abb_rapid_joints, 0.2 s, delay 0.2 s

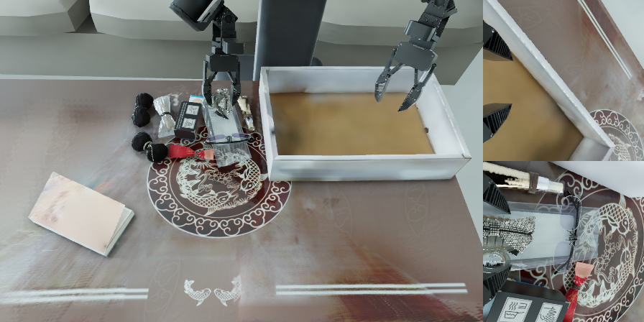R joints 19 -50 47 -120 -46 23 -50, 217 -201 44, 59 -1 -81, 22 -96 18, 57. L joints 23 27 -6 -145 -25 70 -46, 335 215 192, 50 -30 -81, -64 -76 -11, 50. Camera 934 -165 864, -54 2 -84, 0 100 3
T_ROB_R: MoveAbsJ [19.4,-50.3,46.7,-120.4,-46.2,22.6,-49.6], vmax, fine, tool0;
T_ROB_R: g_MoveTo 57.4;
T_ROB_L: MoveAbsJ [22.8,26.8,-6.1,-144.9,-24.9,69.7,-46.4], vmax, fine, tool0;
T_ROB_L: g_MoveTo 50.2;

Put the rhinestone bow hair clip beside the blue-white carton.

T_ROB_R: MoveAbsJ [19.3,-49.9,46.8,-119.7,-45.9,22.3,-49.5], vmax, fine, tool0;
T_ROB_R: g_MoveTo 45.6;
T_ROB_L: g_MoveTo 50.7;
